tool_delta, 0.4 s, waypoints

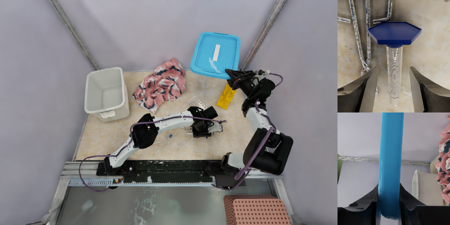R 276 529 517, -41 -8 91, -2 100 8, 17. L 153 827 311, 35 93 -1, -5 1 -100, 45. Camera 859, -3 87 48, 100 3 0

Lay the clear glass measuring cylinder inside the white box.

R500500500500500500483 L499501502500499499501
